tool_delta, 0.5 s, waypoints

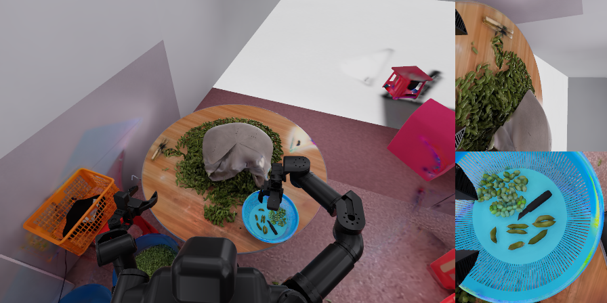R 192 996 527, 0 100 0, -98 0 19, 59. L -387 919 562, 27 25 93, 96 1 -28, 94. Camera 1147, -1 76 65, 100 1 0

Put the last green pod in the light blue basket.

R513481464500500499531
